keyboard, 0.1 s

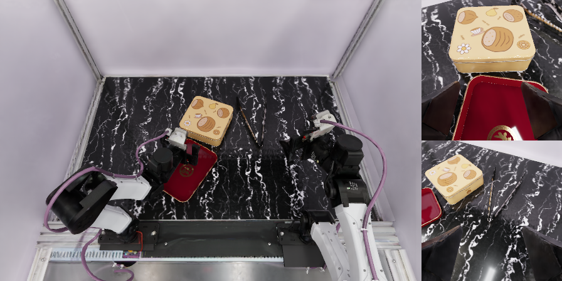R 263 689 432, -40 24 88, 91 0 42, 86. L -90 830 492, 40 18 90, 92 0 -40, 86. Camera 938, 0 86 52, 100 0 0

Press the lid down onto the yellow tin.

-
